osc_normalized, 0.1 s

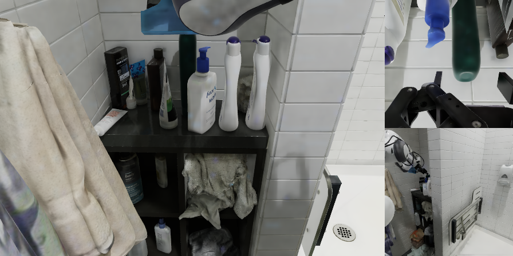R 812 335 365, 70 -23 -67, 31 95 0, 74. Camera 135 471 522, 83 -18 -53, -22 -98 -1

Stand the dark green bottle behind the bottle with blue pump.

[0.000, 0.000, 0.000, 0.000, 0.000, 0.000, -0.67]
